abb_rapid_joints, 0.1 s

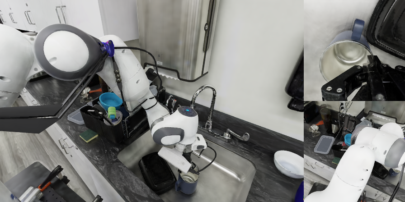R joints -18 47 -14 -108 23 153 -38, 514 -327 86, 0 0 -100, 19 98 0, 6. Camera 71 -458 740, 73 46 -51, 52 -85 -3
MoveAbsJ [-17.6,47.5,-13.8,-108.5,23.4,153.1,-38.3], vmax, fine, tool0;
g_MoveTo 5.5;

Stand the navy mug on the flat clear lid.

MoveAbsJ [-17.6,46.9,-14.0,-108.6,23.2,152.3,-38.2], vmax, fine, tool0;
g_MoveTo 0.0;
